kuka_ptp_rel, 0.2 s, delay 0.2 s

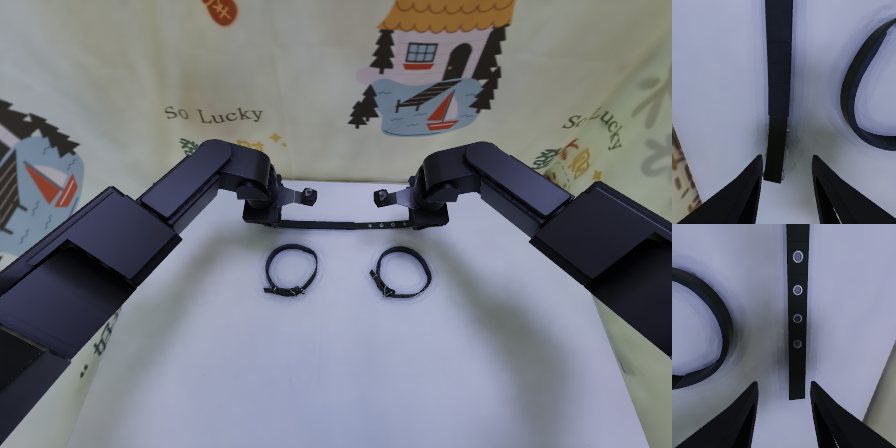R joints -38 23 51 -68 -21 56 67, 554 -148 67, 10 2 -100, 100 0 10, 41. L joints 36 -22 -43 67 14 -63 -65, 561 171 66, 10 0 -99, -99 2 -10, 38. Torso joints 20. Base. Camera 217 23 630, 50 1 -87, 0 -100 -1

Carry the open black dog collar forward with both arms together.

R: PTP_REL {A1 0.61, A2 -0.20, A3 -1.31, A4 0.26, A5 1.09, A6 1.67, A7 0.53}
R: GRIP(41.8)
L: GRIP(38.2)
